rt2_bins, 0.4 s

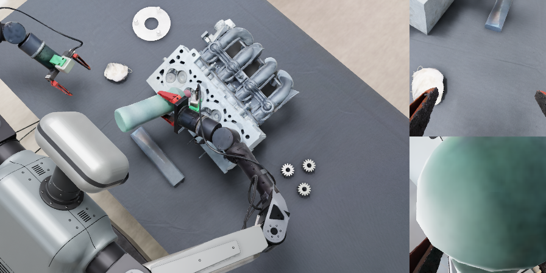R 380 69 219, -18 94 -28, -41 -33 -85, 70. L 274 349 131, 17 -73 -66, -97 -23 0, 94. Camera 153 -307 1424, 20 18 -96, 69 -73 1

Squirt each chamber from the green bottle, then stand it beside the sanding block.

0 128 128 127 110 69 131 175 128 128 128 128 128 128 1
